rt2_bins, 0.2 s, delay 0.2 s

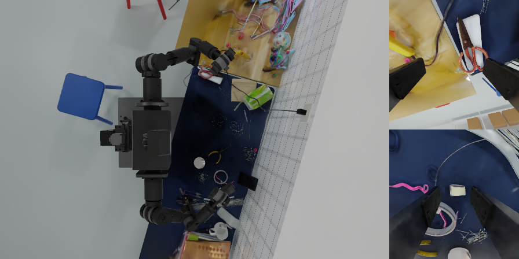R 382 -343 23, 1 1 -100, -82 -57 -1, 43. L 361 419 128, -8 2 -100, -68 -73 4, 86. Camera 176 91 1990, 2 -3 -100, 100 -1 2

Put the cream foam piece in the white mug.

0 128 128 127 128 128 128 134 128 128 128 128 128 128 0
